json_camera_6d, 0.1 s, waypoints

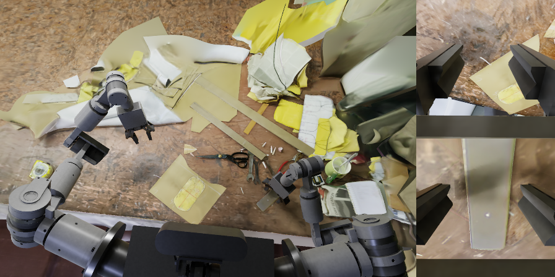R 300 261 1253, -2 43 90, 65 69 -32, 65. L -280 1 1167, 7 57 82, 95 -28 11, 46. Camera 1257, 2 -42 -91
{"right": {"position": [0.300, 0.261, 1.253], "rotation": [0.763, -0.578, 0.288, 0.646, 0.695, -0.317], "gripper": 0.065}, "left": {"position": [-0.280, 0.001, 1.167], "rotation": [-0.290, -0.777, 0.558, 0.955, -0.276, 0.112], "gripper": 0.046}}

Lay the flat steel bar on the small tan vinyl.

{"right": {"position": [0.301, 0.263, 1.256], "rotation": [0.763, -0.579, 0.288, 0.646, 0.694, -0.317], "gripper": 0.061}, "left": {"position": [-0.281, -0.001, 1.167], "rotation": [-0.279, -0.779, 0.561, 0.958, -0.268, 0.103], "gripper": 0.045}}
